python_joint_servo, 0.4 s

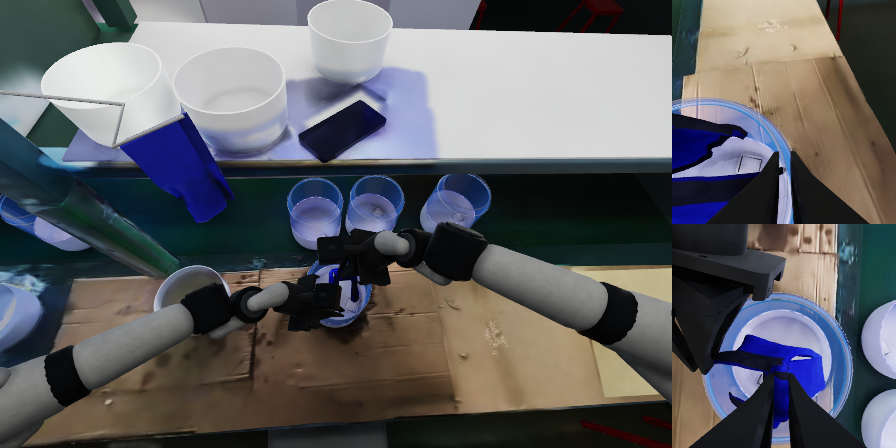R joints -72 60 -68 -127 36 38 -49, 360 -27 254, -3 50 -87, 100 8 1, 9. L joints -53 67 -73 -130 33 6 -41, 291 -15 206, -14 -82 -56, -98 18 -2, 7. Camera 183 22 778, 48 -6 -87, -4 -100 5
right.servo_j([-1.256, 1.048, -1.179, -2.209, 0.633, 0.655, -0.857])
right.gripper.move(0.009)
left.servo_j([-0.927, 1.173, -1.272, -2.272, 0.581, 0.107, -0.708])
left.gripper.move(0.007)

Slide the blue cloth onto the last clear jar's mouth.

right.servo_j([-1.256, 1.048, -1.179, -2.209, 0.633, 0.653, -0.858])
right.gripper.move(0.000)
left.servo_j([-0.928, 1.171, -1.274, -2.268, 0.590, 0.123, -0.707])
left.gripper.move(0.000)
